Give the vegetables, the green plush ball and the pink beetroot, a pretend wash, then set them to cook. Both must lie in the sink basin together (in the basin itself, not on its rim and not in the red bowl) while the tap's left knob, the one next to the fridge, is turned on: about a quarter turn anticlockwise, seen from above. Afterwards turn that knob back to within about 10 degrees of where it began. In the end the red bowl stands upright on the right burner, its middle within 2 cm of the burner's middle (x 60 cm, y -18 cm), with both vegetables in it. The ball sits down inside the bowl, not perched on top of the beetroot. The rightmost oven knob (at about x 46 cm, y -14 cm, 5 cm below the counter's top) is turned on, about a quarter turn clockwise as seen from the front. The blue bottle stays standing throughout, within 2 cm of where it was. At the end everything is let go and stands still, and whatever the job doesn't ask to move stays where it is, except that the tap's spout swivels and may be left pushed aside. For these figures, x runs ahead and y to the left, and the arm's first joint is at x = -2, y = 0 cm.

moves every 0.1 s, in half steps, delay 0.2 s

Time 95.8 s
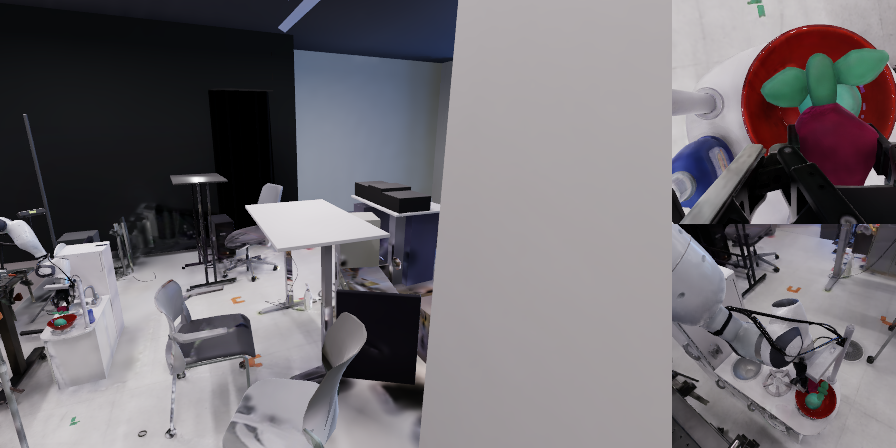C515 R048789741507594468404498472051e000644756

R544540505497500495490
R536534512
R532528517
R529524520
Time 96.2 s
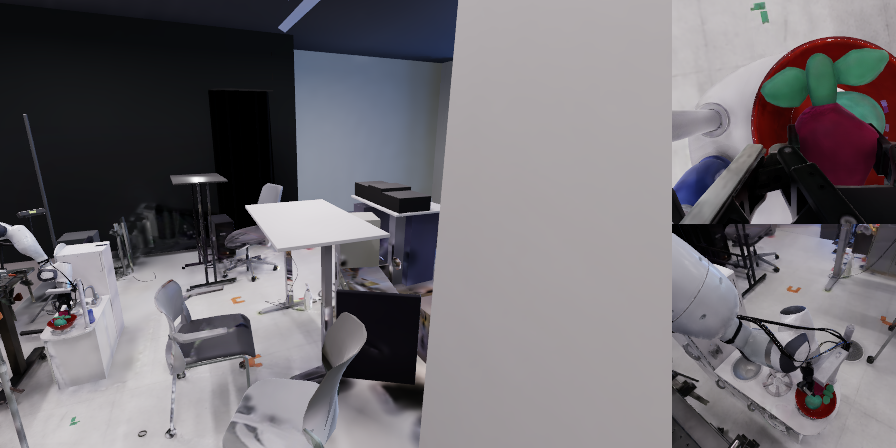C515 R052795738508594466404498472051e000652753

R529520520
R526520519
R525520517
R525516517
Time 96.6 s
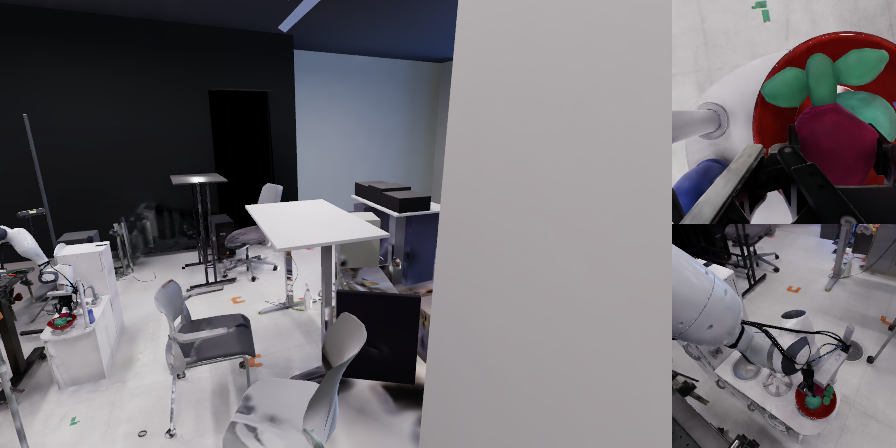C515 R053798738508594466404498472051e000657752

R523510518
R523506518
R521504518
R521502518
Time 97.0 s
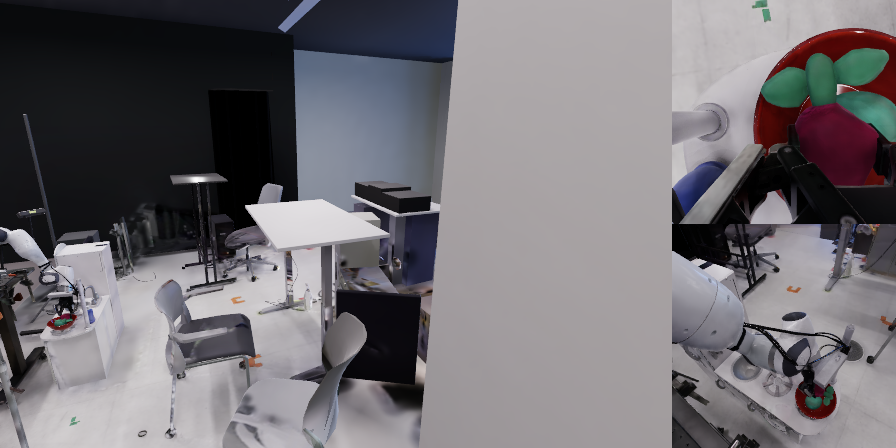C515 R054800738508594466404498472051e000660751

R518502517
R520502516
R519500514
R514498510
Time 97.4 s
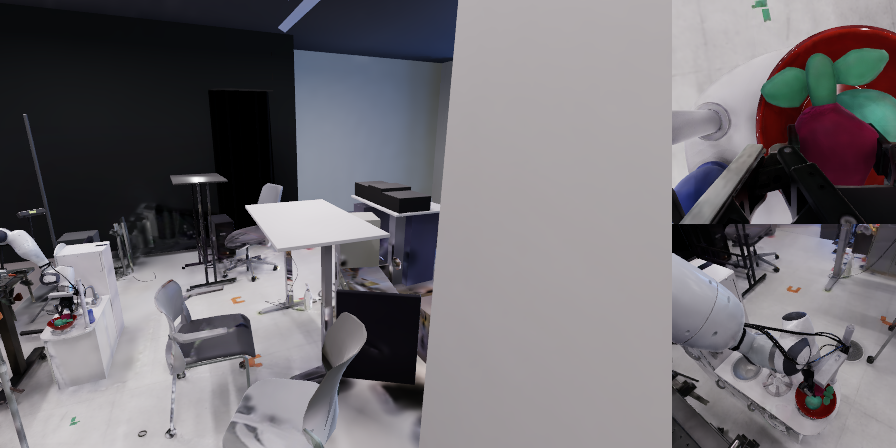C515 R054801738508594466404498473051e000661751

R509496506
R505494504
R501494502
R500494500
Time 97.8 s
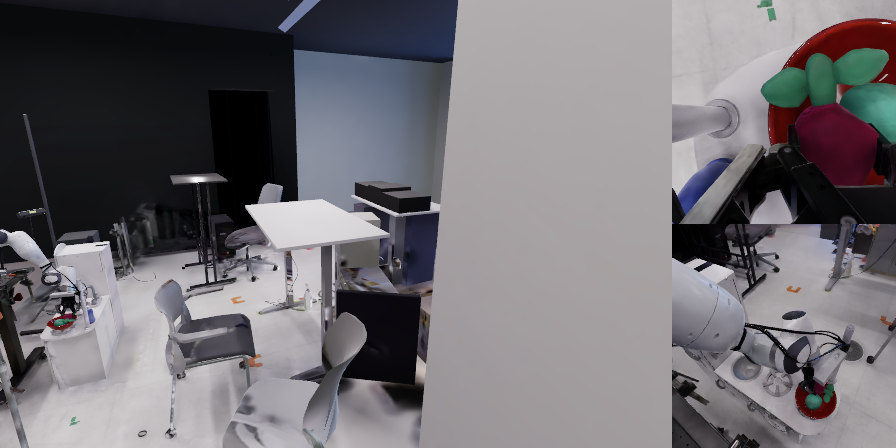C515 R056801740509593466404500473051e000663751

R497496499
R498496501
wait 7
R498496501500500500518
R498496501500500500518
R498498501500500500518
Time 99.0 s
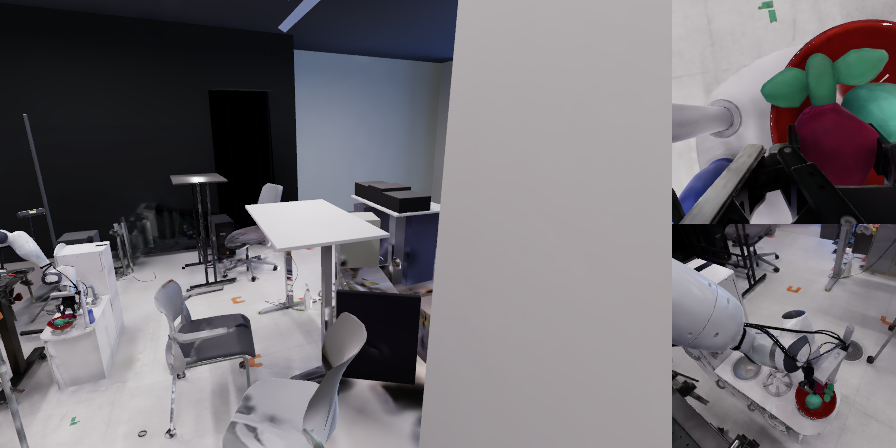C515 R056801740509593465404500473051e000663751

R498498501502500499511
hold
hold
hold
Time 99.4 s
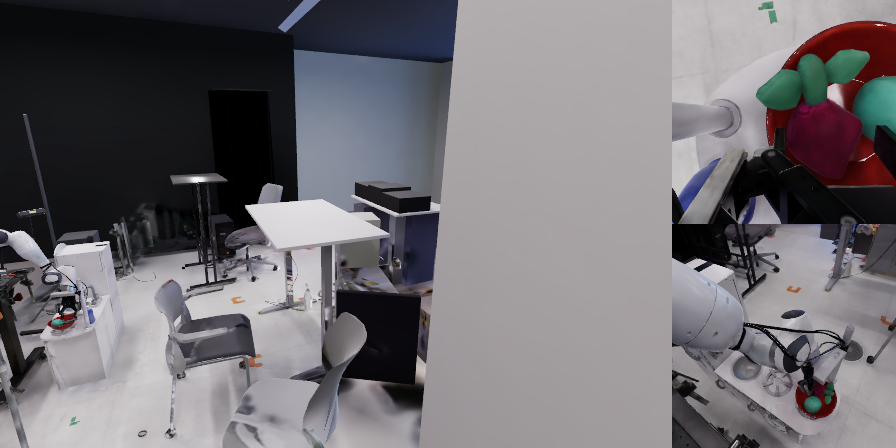C515 R056801740510593465404499472069e000663751

hold
R499504498
R499504498
R499504498
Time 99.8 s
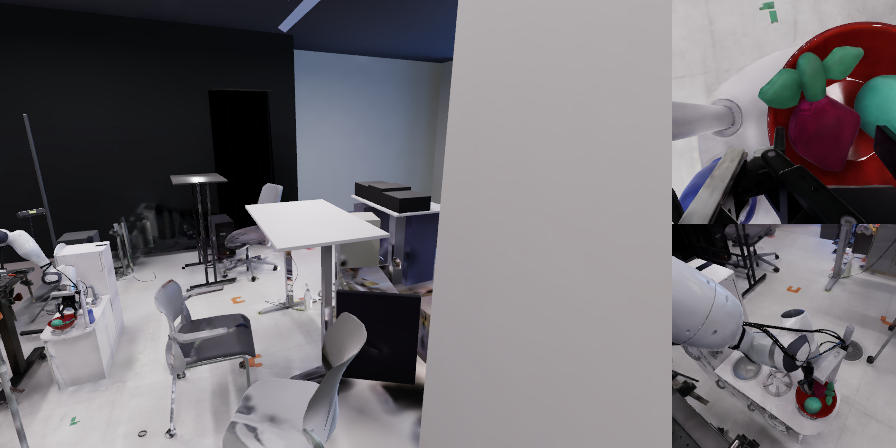C515 R056800740510593465404500472069e000662752

hold
R499488506
R496476509
R495454518
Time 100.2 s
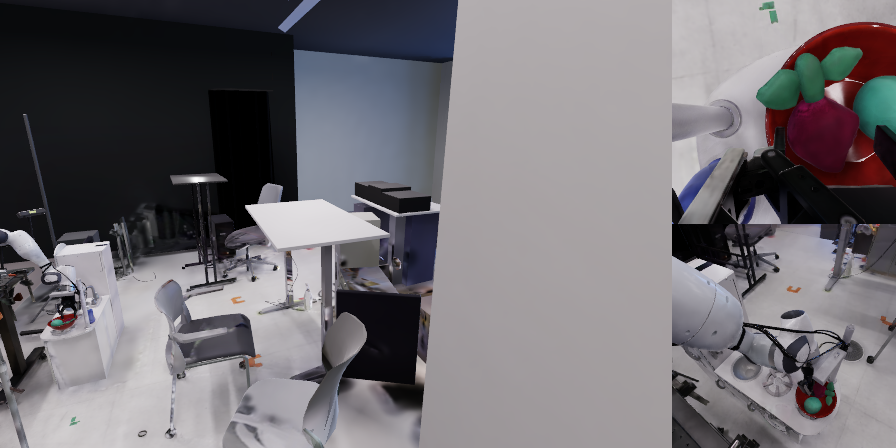C515 R056800740510593465404500472069e000662752

R489438524
R475432523502502503500
R463432516504504502500
R437450497511514502507
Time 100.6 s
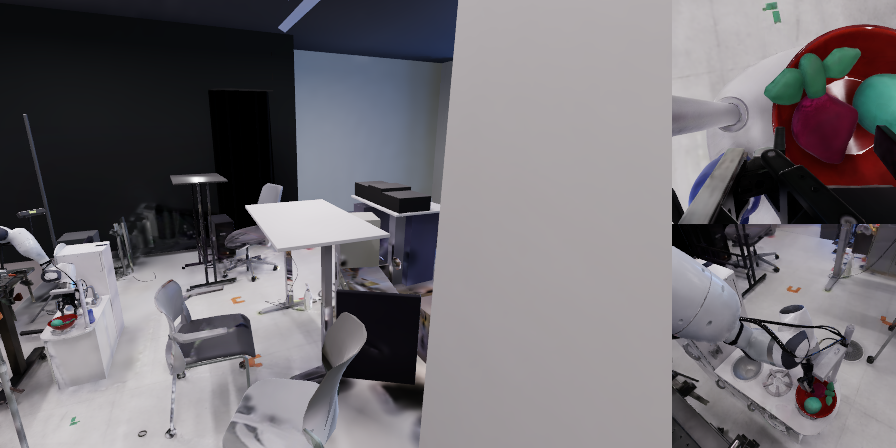C515 R057795742511593466404501472069e000657753

R414466481521522503507
R425482479518520503505
R423486476520520502506
R429486478520520502506
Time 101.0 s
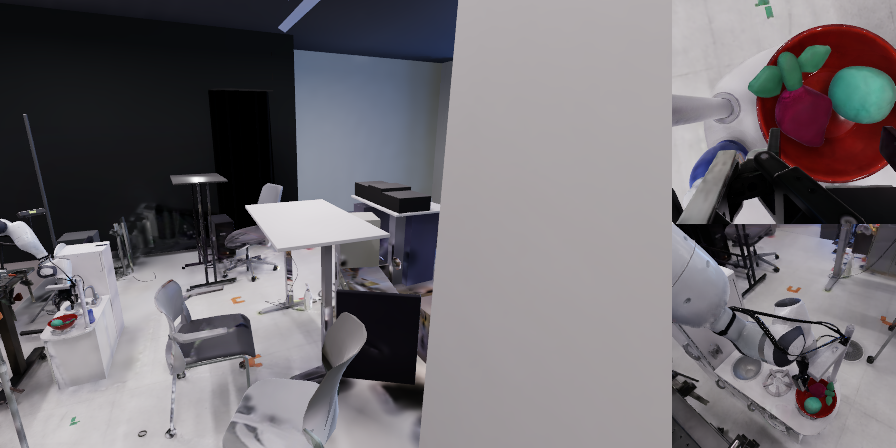C515 R050789742509595470402503478076e000645755

R433488481520518502500
R445486485518514503500
R456486487515512502505
R466486491514510500505
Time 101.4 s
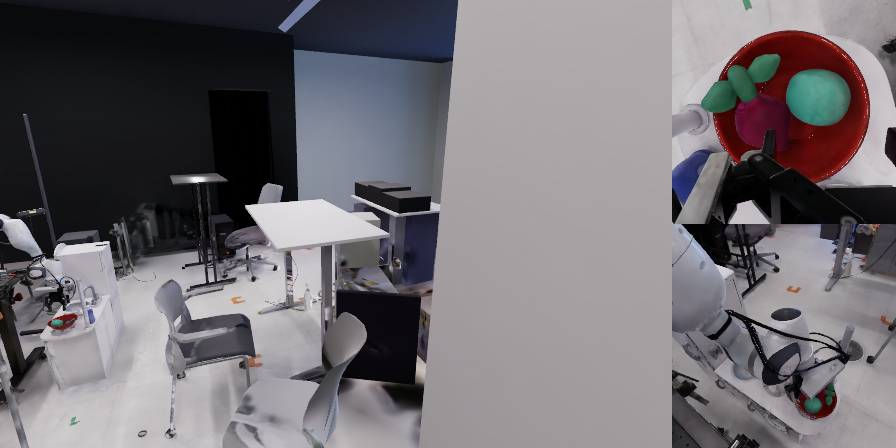C515 R040788738507597477401504488082e000637752

R472488494513508501500
R478492495512508500500
R482492495510506501500
R485494495510506501500
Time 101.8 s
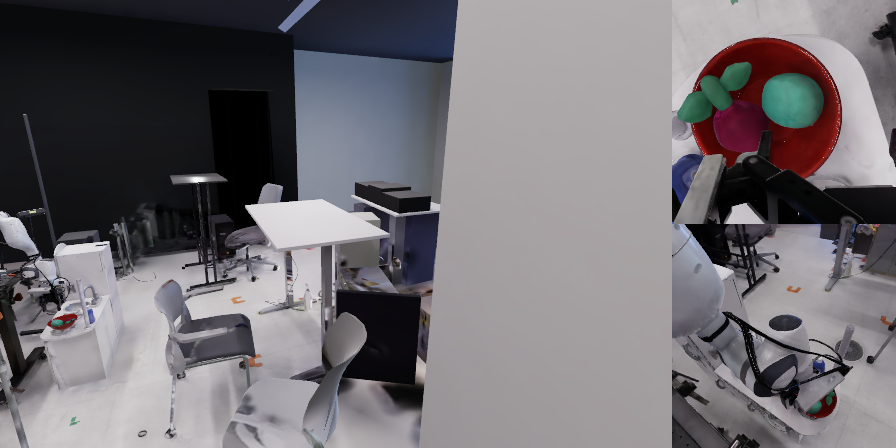C515 R035787736505598482400504494087e000632749

R487494494510506501500
R490494495509506499500
R495494496507504500500
R499496498
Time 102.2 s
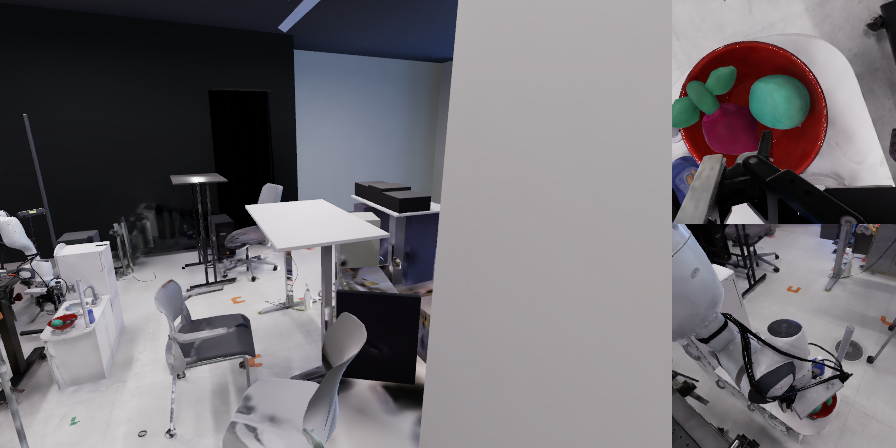C515 R031787735505599485400504497087e000630746

R503496501
R506496501
R507498500
R509498499
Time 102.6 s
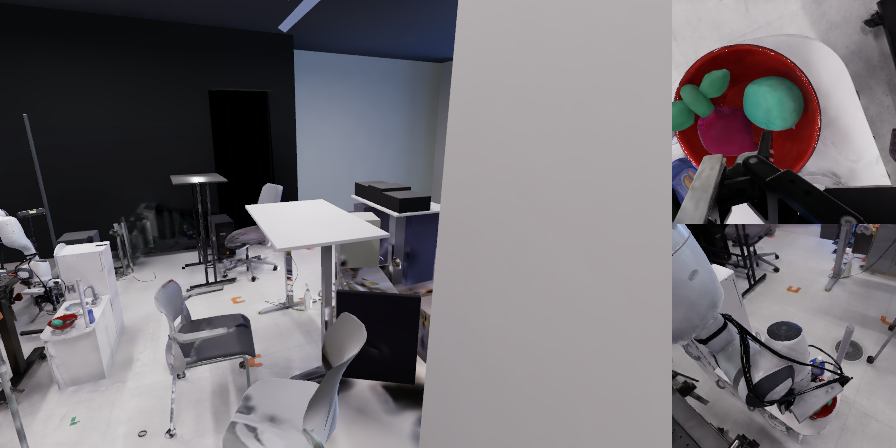C515 R030786734504599486400504499087e000629745

R509498499
R506500498
R506500501
R504502502
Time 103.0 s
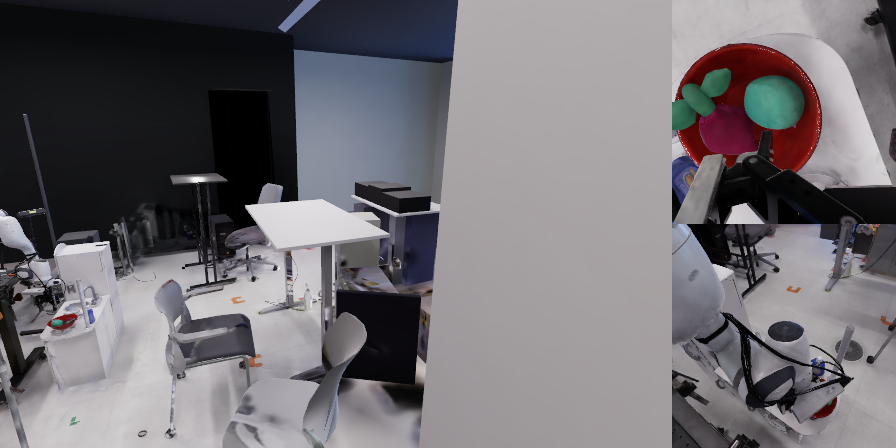C515 R030786734504599487400504499087e000628744

R504502502
R504504502
R504502500
R504502500
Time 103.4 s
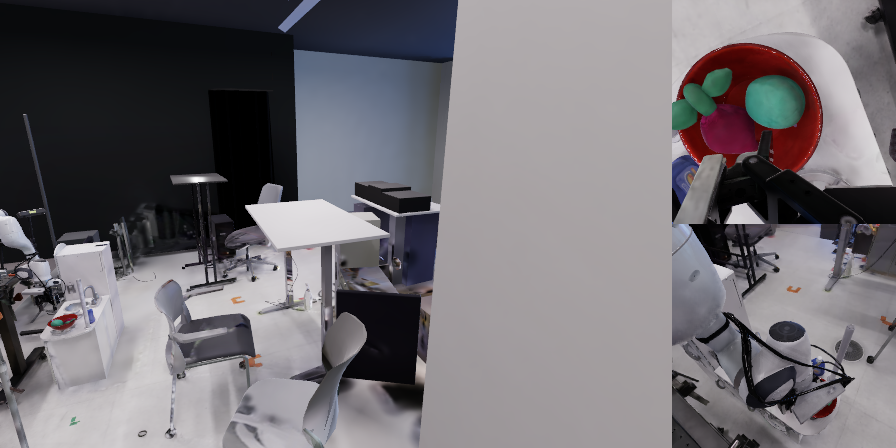C515 R031786734505599488400504499087e000628744

R502504499
R502504499
R499504498
R499504498
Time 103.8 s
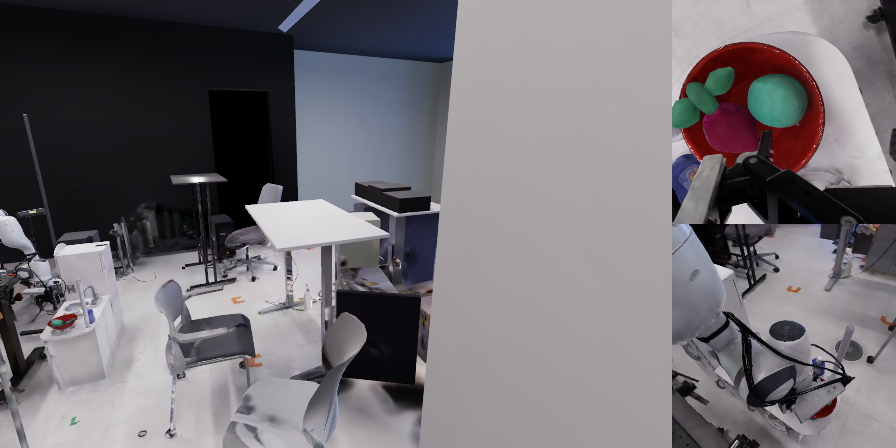C515 R031786735505599488400505499087e000628744

R497506495498502501500e499506503
R491514486499510503500e503512501
R483524473500520507500e505518497
R473534458503534512500e507528493
R464544447504546517500e510536489
R458554441507554519500e512544485
R452560447511562521500e513552483
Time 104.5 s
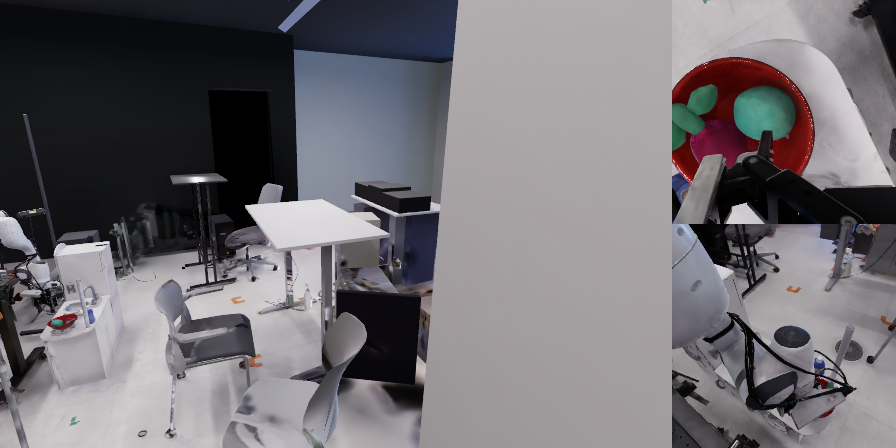C515 R027788732499599489401500511087e000630743

R450564458514566522500e513558480
R450566473518570524500e513560480
R455564488521570522500e510562479
R463560502525572520500e509564477
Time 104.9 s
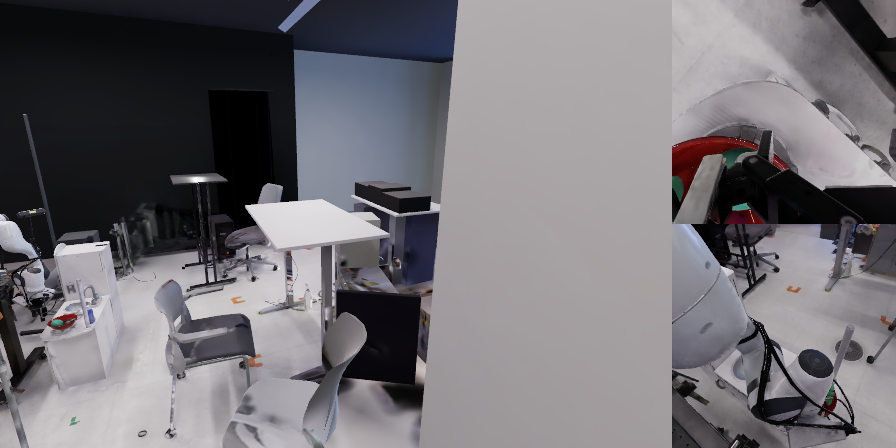C515 R019796725485599499410487542087e000636740

R473556513528570518500e508562479
R485550521529566515500e505560478
R496544524528558511500e503558479
R506536525527552509500e503552482
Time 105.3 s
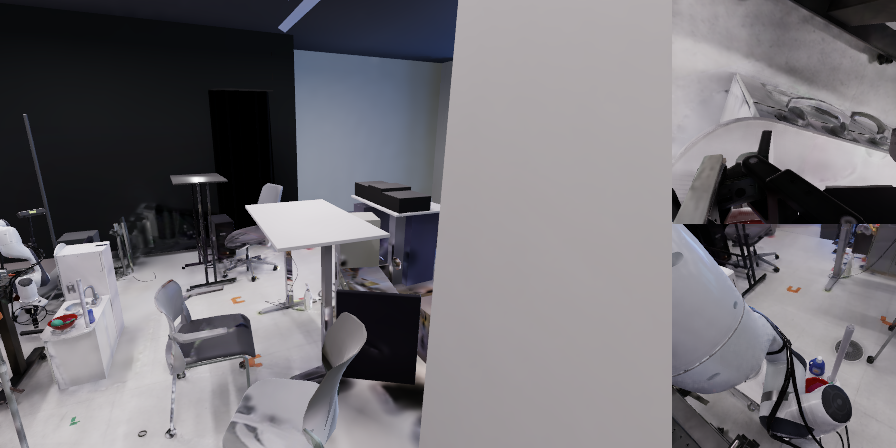C515 R011804727479595521434470569087e000643737

R511530521523542507500e502546485
R512522516518532505500e501538487
R510516505510522505500e499528491
R506512498505512504500e500518496
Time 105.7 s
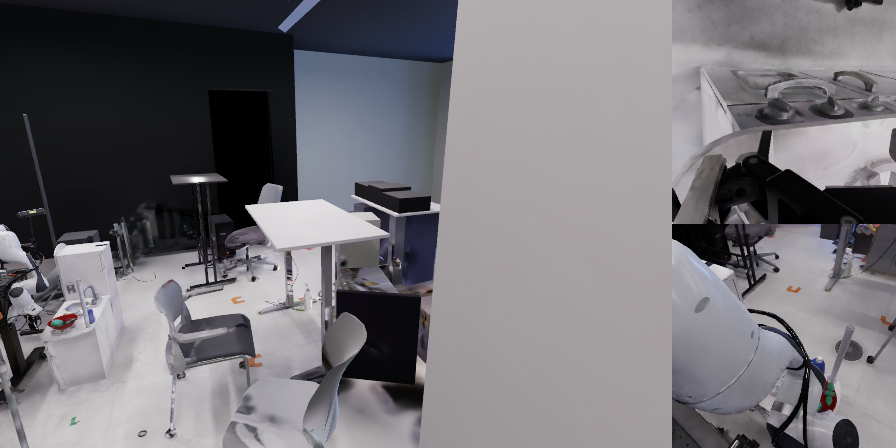C515 R011809732483590541455456578087e000649734

R502508492499506503500
R500506488
R497504488
R497504488
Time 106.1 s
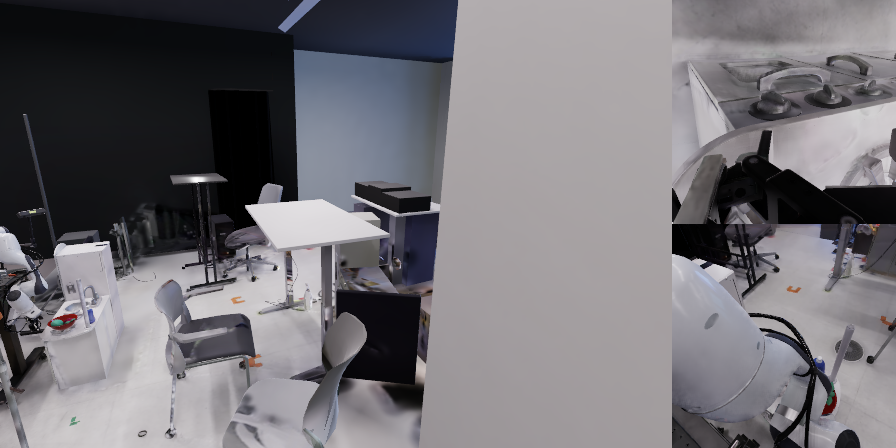C515 R013810734486588546460452578087e000652733

R497504488
R497504492
R498504497
hold
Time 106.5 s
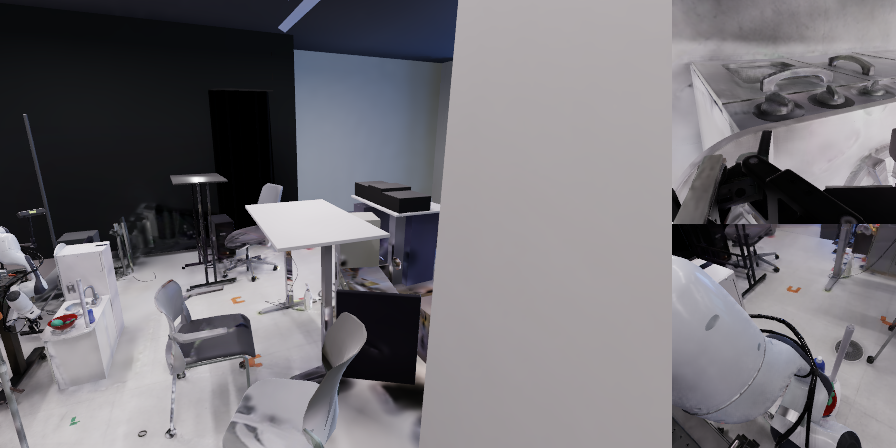C515 R013810733486588546461453579087e000652733

hold
hold
hold
hold
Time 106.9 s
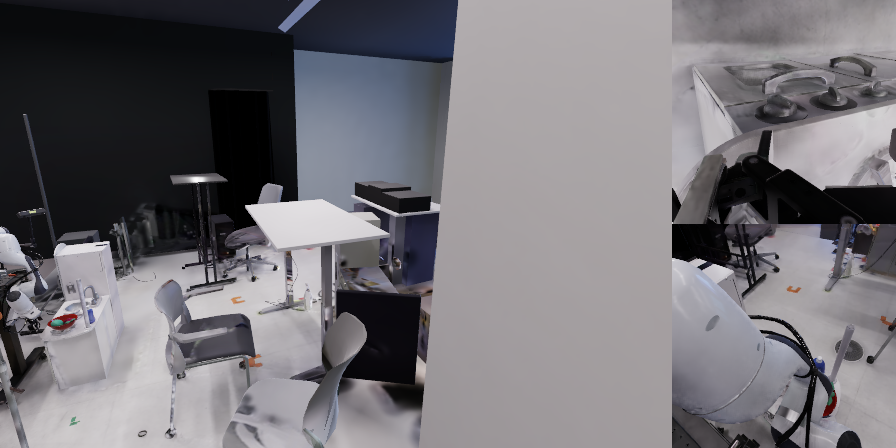C515 R013811733485588545462453580087e000653733

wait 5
R493512500506500498500
R487526499511500495500
R480548498519498493500
R477566501526498486500
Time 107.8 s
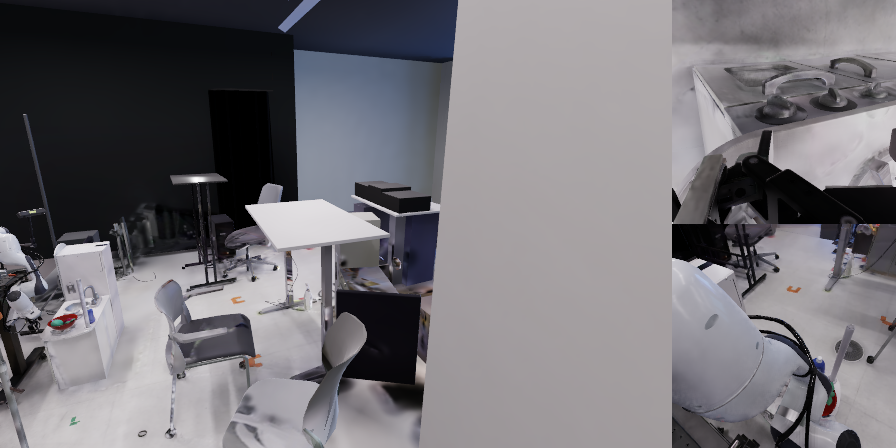C515 R012811732485588545462453579087e000654733

R485570510526500486500
R494568516524502485500
R507558526516502488500
R515550535510502489500
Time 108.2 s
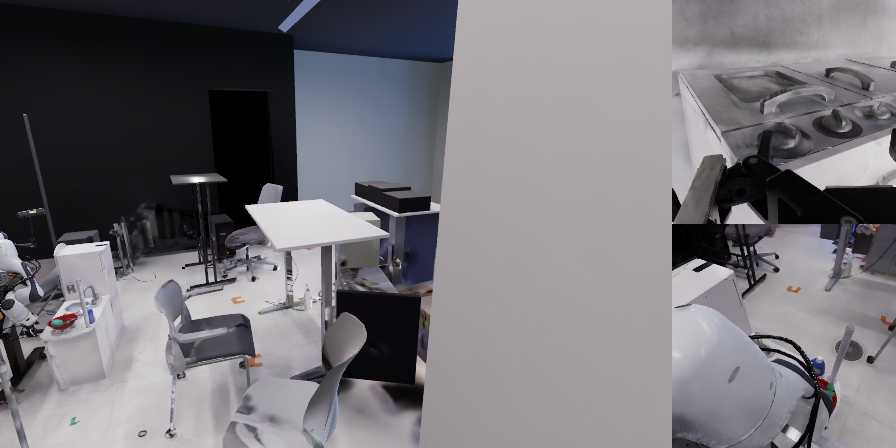C515 R006819732486584552459447574087e000660728

R519538538506502491500
R519530533505502492500e491532489
R518524524503502493500e492526488
R516522518501504494500
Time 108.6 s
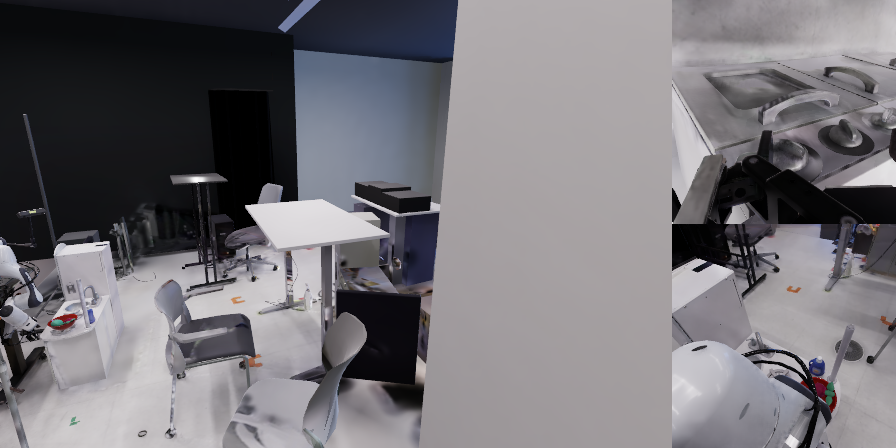C515 R005826735487582556458444572087e000668725

R511522514501504494500
R507522515500504496500
R504518517506502498500
R501514521512500500500
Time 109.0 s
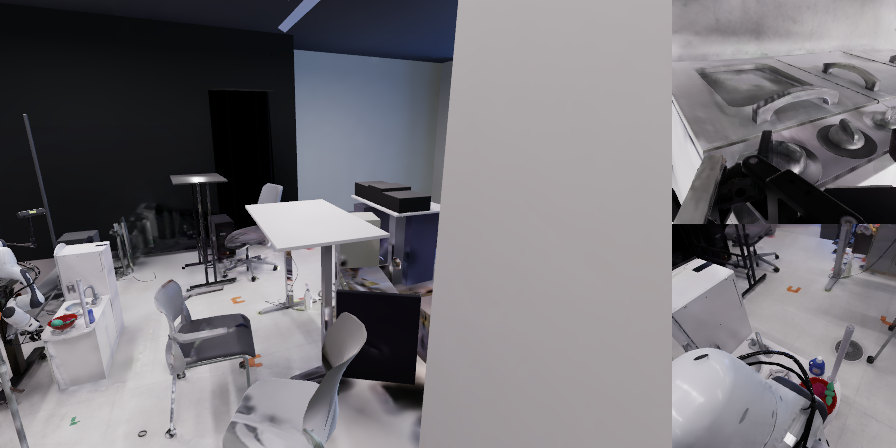C515 R006829738488581557458443571087e000671725

R501506523518500503500
R499500524522500505500
R504498517518500503500
R505494516518500503500e492520458
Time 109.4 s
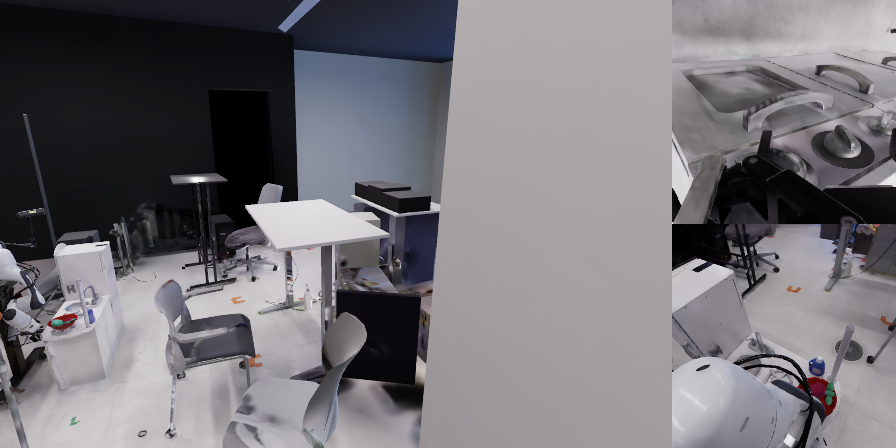C515 R004830741486578561458440567087e000674723

R505488518521500503500e492520458
R506484520521502503500
R506482517521502503500
R507486515513502501500
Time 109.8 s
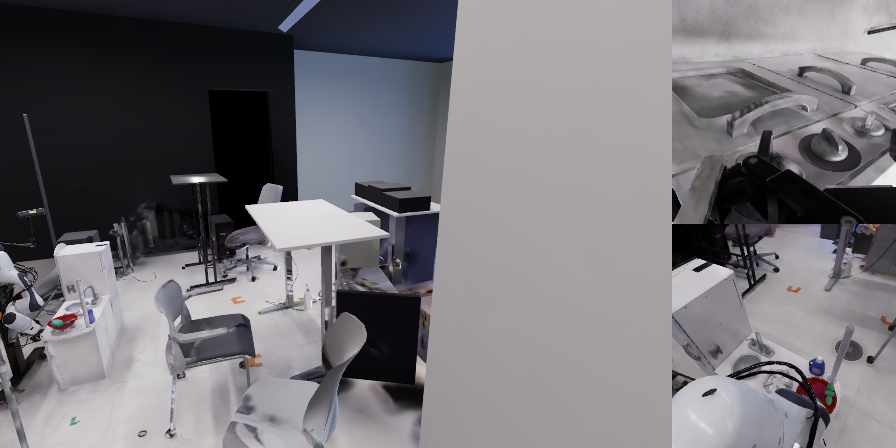C515 R003829743482572567459433561087e000676720

R509492514509502499500
R510496512
R509496511
R508498509
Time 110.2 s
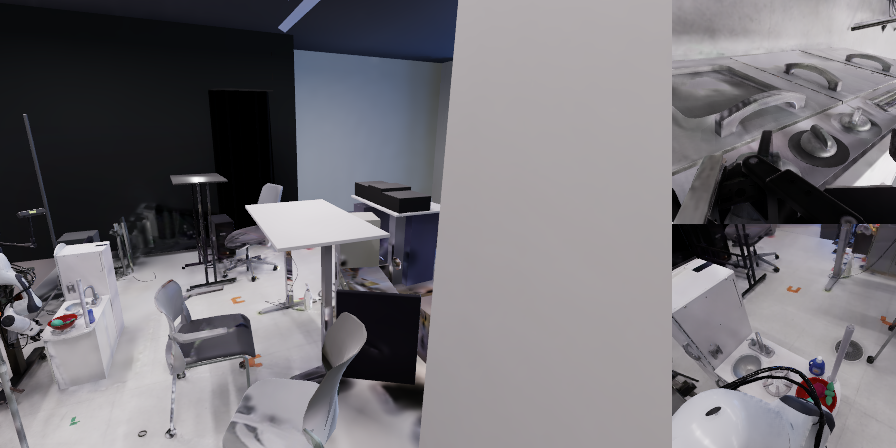C515 R003828743481568571460429558087e000677717

R508498509
R507498507
R505498504
R504498502
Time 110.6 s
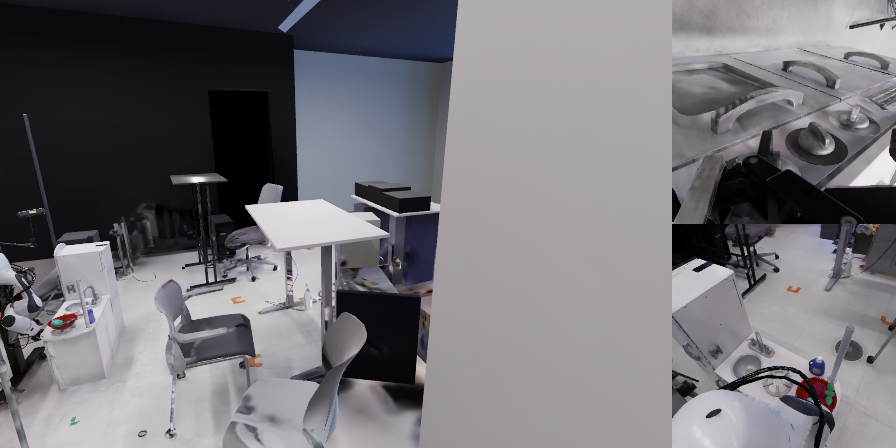C515 R003827744482567572460428557087e000678717

R504498502
hold
hold
R499502498
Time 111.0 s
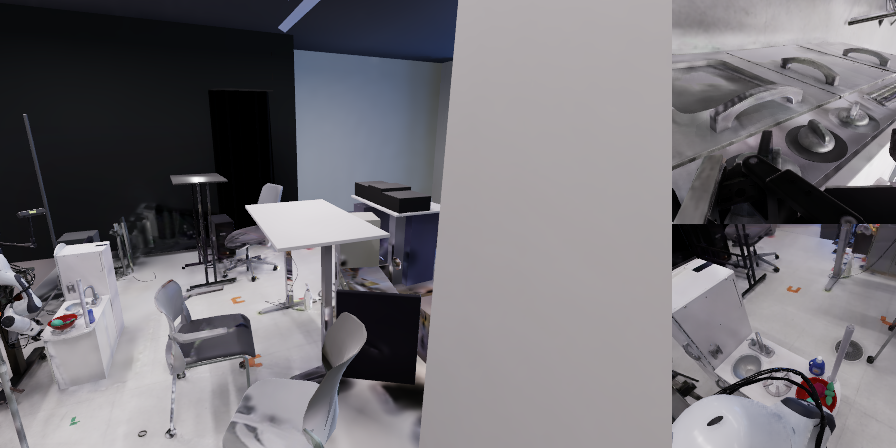C515 R004827744482567572460428557087e000678716

R500504496497500499500
R496508490
R495512484494500499500
R497516476489500498500
R497520469485502498500
R501520464480502498500
R500518462476502499500
R500508462472504497500
R499498465469504496500e522446524
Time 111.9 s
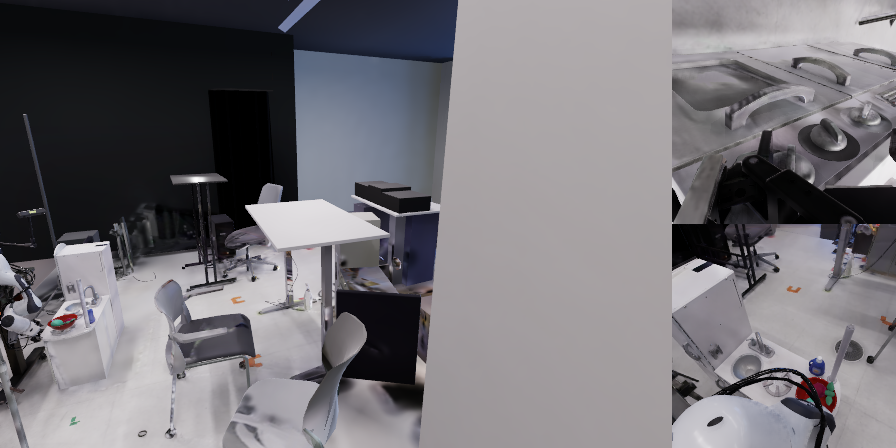C515 R005829742484570570459431560087e000678716

R496482467471504495500e526430522
R496464472475504497500
R492450469482502497500
R491440468487502499500
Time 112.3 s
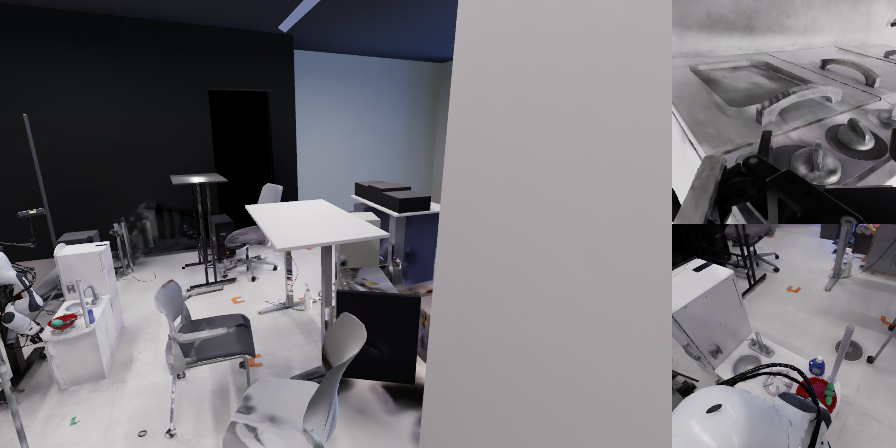C515 R008831738488578561458440568087e000675717

R486436471487502499500
R484432475486502497500
R479430482485502495500
R476428492484502494500
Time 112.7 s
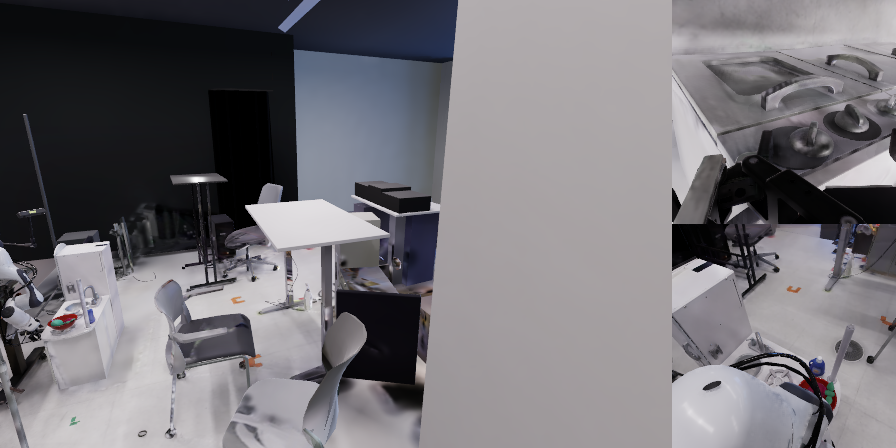C515 R010826735490581557458444572087e000668718

R474430500482502495500
R472432501483500496500
R473446498486500497500
R474458493489500498500
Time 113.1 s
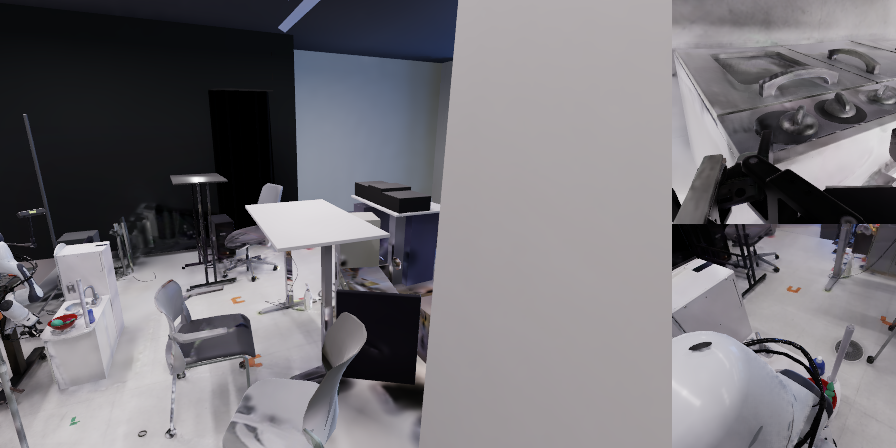C515 R010818734493584553458449575087e000658720

R476472489492500498500
R476480484493500500500
R477484486493500500500
R479486485494500499500
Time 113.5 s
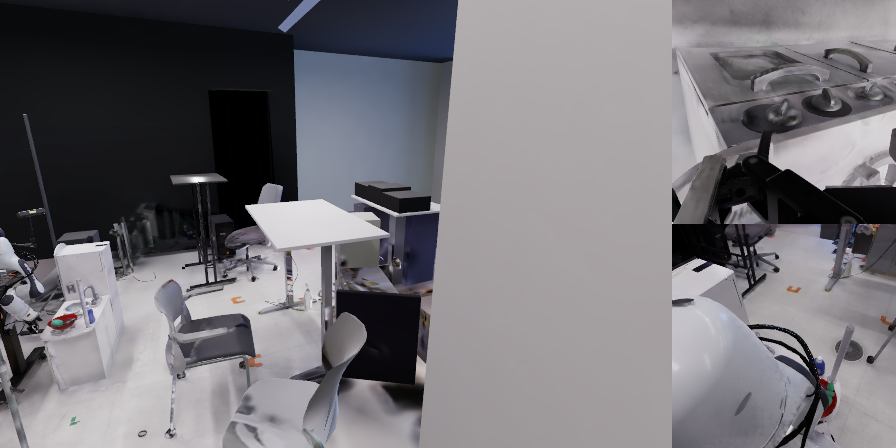C515 R010814736493586551457451576087e000652722

R481486488
R483490492
R487494494
R491500496
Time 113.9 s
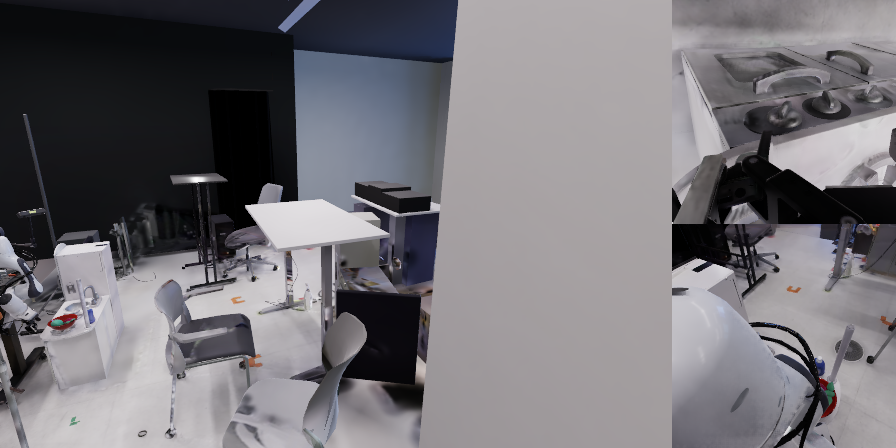C515 R008813734494587550457453577087e000650722

R496502498
R500504500
R502504499
R504504500
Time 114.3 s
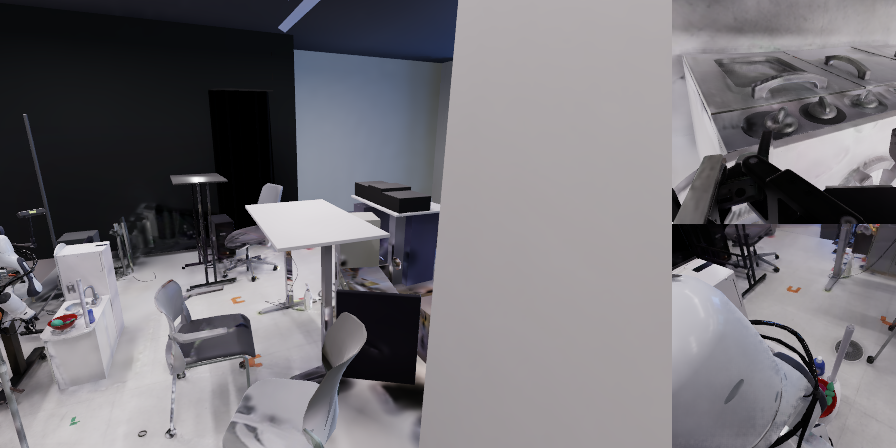C515 R006812734493587549457453577087e000649723

R504504500
R503504501
R503504501
R503504501
R503504501
R503504501
R503504501
R503504501
R503504501
R503504501
R503504501
R501504502
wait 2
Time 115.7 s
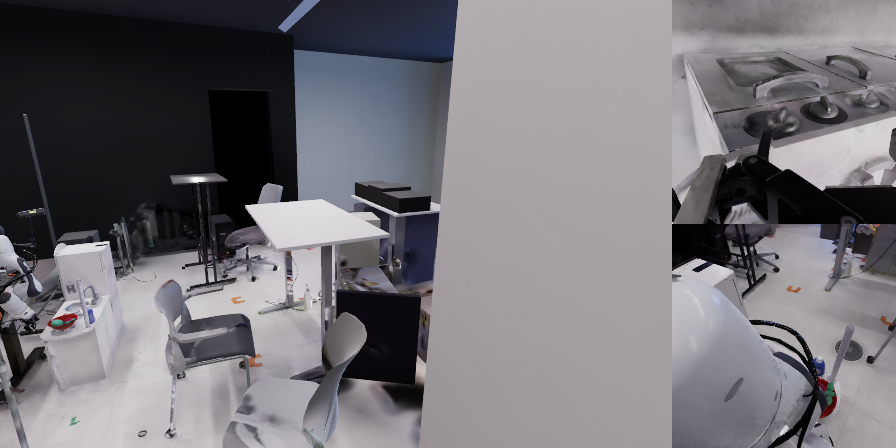C515 R007812734493587549457453577087e000649723

hold
hold
hold
hold
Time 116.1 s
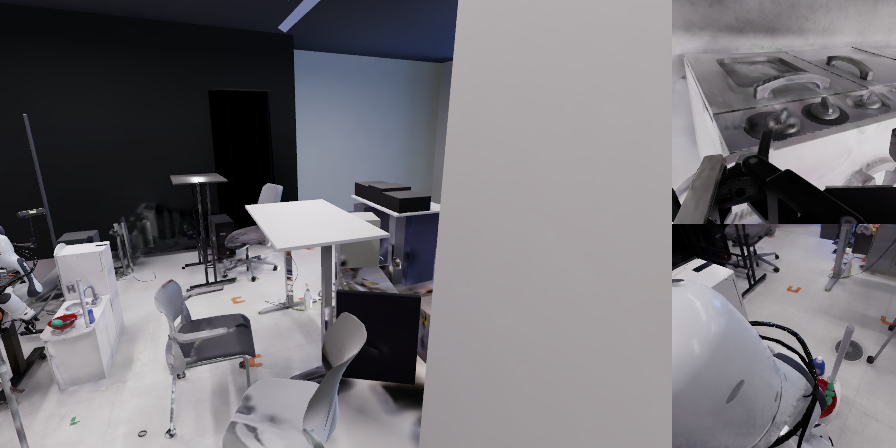C515 R007813734493587549457453577087e000650723

done
